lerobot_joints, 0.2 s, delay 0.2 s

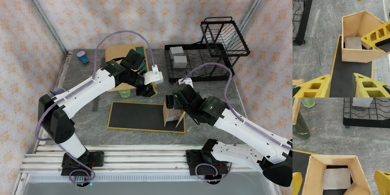R joints 47 57 52 -48 28 32, 233 -164 211, 71 8 -70, 11 -99 -1, 93. L joints -40 98 89 -46 28 33, 266 -48 229, 5 -69 -72, -100 -8 1, 29. Camera -131 -2 854, 49 -1 -87, -2 -100 0
{"right_j1.pos": 46.8, "right_j2.pos": 56.9, "right_j3.pos": 52.2, "right_j4.pos": -47.8, "right_j5.pos": 28.4, "right_j6.pos": 31.6, "right_grip.pos": 97, "left_j1.pos": -39.9, "left_j2.pos": 98.1, "left_j3.pos": 89.2, "left_j4.pos": -45.9, "left_j5.pos": 28.5, "left_j6.pos": 33.4, "left_grip.pos": 30}

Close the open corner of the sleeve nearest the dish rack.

{"right_j1.pos": 23.7, "right_j2.pos": 50.8, "right_j3.pos": 51.3, "right_j4.pos": -46.2, "right_j5.pos": -2.0, "right_j6.pos": -3.4, "right_grip.pos": 87, "left_j1.pos": -42.4, "left_j2.pos": 96.7, "left_j3.pos": 87.3, "left_j4.pos": -43.3, "left_j5.pos": 25.3, "left_j6.pos": 28.6, "left_grip.pos": 31}
